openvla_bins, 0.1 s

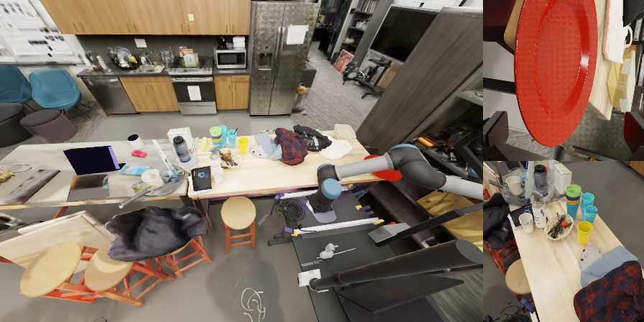R 1227 86 1122, -55 -25 80, -27 -85 -45, 85. Camera 980, 0 -66 -75

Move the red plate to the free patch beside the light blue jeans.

128 128 128 128 128 128 255
